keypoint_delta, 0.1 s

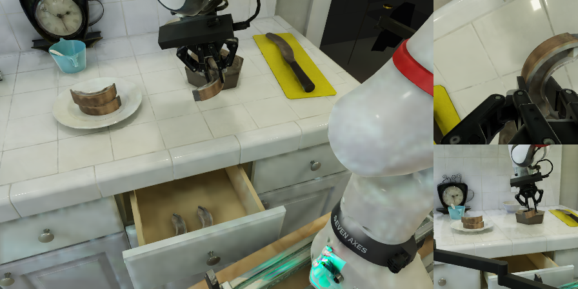R 3 405 653, 24 97 7, -97 23 9, 28. Camera 714, 1 69 73, 100 -1 0

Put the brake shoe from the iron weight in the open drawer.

R513517406489499522544490509
